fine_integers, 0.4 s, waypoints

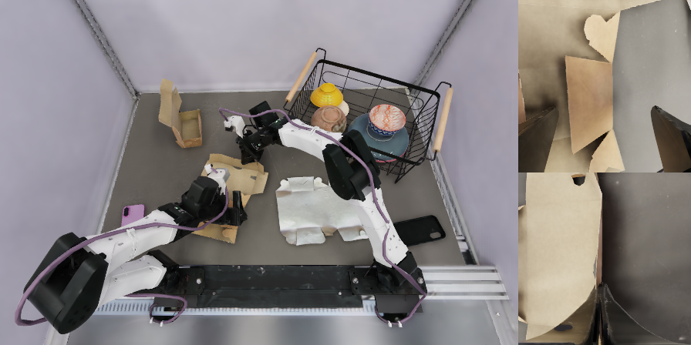R 390 107 38, 1 74 -67, 93 -25 -27, 2. L 195 134 38, 48 -45 -76, -25 -89 37, 90. Camera -109 19 850, 48 3 -87, 0 -100 -4
38974,10731,3755,-19733,-13385,-6054,176,19517,13378,3834,25844,-1954,7535,8956

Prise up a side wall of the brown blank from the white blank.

38974,10732,3757,-19732,-13386,-6055,0,19861,13242,3405,25865,-1900,7800,9066
